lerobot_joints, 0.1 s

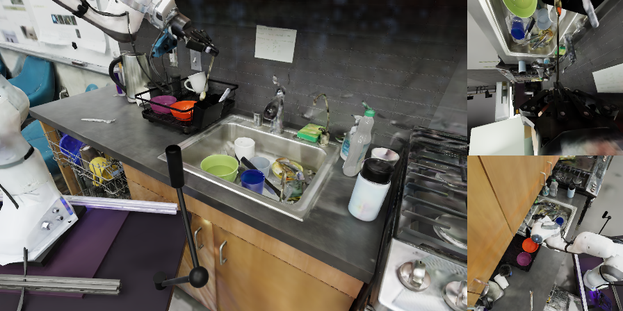R joints -65 -10 27 -125 -64 128 107, 470 387 474, 84 -14 -53, 23 97 11, 7. Camera 594 -501 644, -5 84 -54, 100 7 1
{"j1.pos": -64.8, "j2.pos": -10.0, "j3.pos": 27.0, "j4.pos": -124.9, "j5.pos": -64.4, "j6.pos": 128.3, "j7.pos": 107.1, "grip.pos": 8}

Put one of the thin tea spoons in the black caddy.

{"j1.pos": -64.9, "j2.pos": -3.1, "j3.pos": 31.1, "j4.pos": -120.7, "j5.pos": -80.6, "j6.pos": 127.1, "j7.pos": 117.7, "grip.pos": 0}
